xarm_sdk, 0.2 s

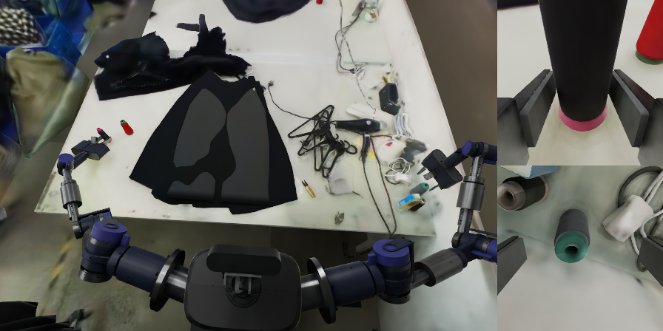R 493 -828 164, 3 -7 -100, 91 41 0, 83. L 704 844 38, 90 -17 -41, -19 -98 0, 39. Camera -99 -10 1327, 47 2 -88, 7 -100 1
right.set_servo_cartesian([493.3, -827.9, 163.7, 180.0, 4.5, 114.1])
right.set_gripper_position(788)
left.set_servo_cartesian([704.0, 844.3, 38.2, -179.6, -65.6, -11.0])
left.set_gripper_position(370)

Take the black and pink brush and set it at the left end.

right.set_servo_cartesian([488.1, -851.0, 146.4, 179.9, 4.6, 114.4])
right.set_gripper_position(791)
left.set_servo_cartesian([705.3, 845.2, 24.9, -180.4, -65.7, -10.3])
left.set_gripper_position(0)
